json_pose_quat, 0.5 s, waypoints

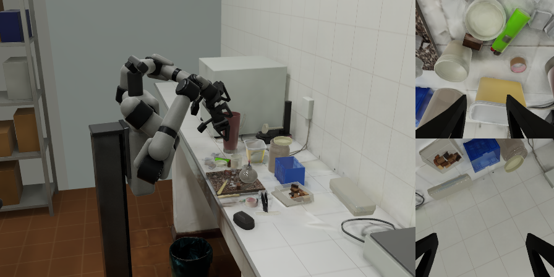R 277 -251 383, 78 4 -63, 29 86 41, 89. L 418 78 133, 31 -15 -94, 20 98 -9, 40. Camera -368 -1632 814, 35 87 -34, 93 -38 0
{"right": {"position": [0.277, -0.251, 0.383], "rotation": [0.411, 0.226, 0.874, 0.130], "gripper": 0.089}, "left": {"position": [0.418, 0.078, 0.133], "rotation": [0.166, 0.091, 0.980, -0.059], "gripper": 0.040}}

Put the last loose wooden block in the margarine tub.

{"left": {"position": [0.407, 0.062, 0.063], "rotation": [0.205, 0.316, 0.922, -0.085], "gripper": 0.042}}
